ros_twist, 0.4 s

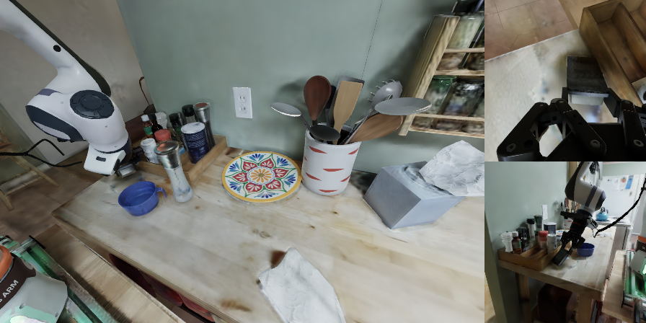R 362 152 57, 20 54 -81, 94 -34 1, 53. Camera 104 -494 448, 68 43 -59, 48 -87 -8

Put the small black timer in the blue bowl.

twist: {linear: {x: -0.012, y: -0.031, z: 0.116}, angular: {x: -0.64, y: 0.10, z: 0.13}}
gripper: {position: 0.013}
